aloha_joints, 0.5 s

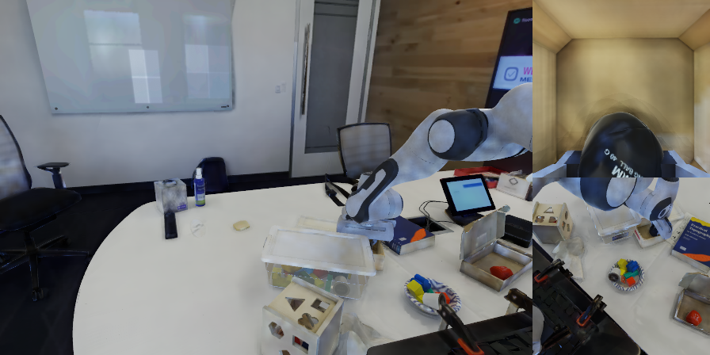R joints -3 74 0 -76 -1 149 -109, 679 -39 35, 0 -1 -100, 48 88 -1, 45. Camera -147 603 660, 89 -28 -35, -29 -96 2
[-0.059, 1.286, 0.004, -1.321, -0.021, 2.602, -1.900, 0.58]

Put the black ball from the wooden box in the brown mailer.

[-0.056, 1.030, 0.003, -1.623, 0.001, 2.652, -1.854, 0.52]
